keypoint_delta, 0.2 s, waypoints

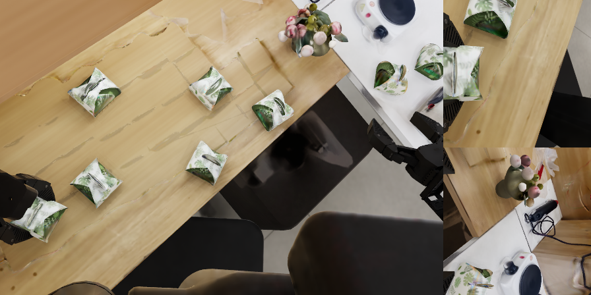R 567 711 231, -19 57 80, 98 3 21, 108. L -123 783 14, 42 88 -22, -45 -1 -89, 56. Camera 841, 26 95 19, 96 -27 0

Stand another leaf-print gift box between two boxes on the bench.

L493500531514501515496500513
